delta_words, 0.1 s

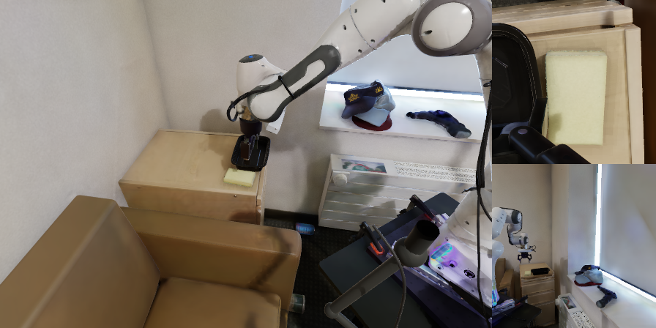R 19 626 769, 2 100 -1, -29 0 -96, 89. Camera 776, 0 65 76, 100 0 0

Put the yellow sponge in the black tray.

R left 13 down 8 away 5 tipaway 1 ccw 2 tipleft 1
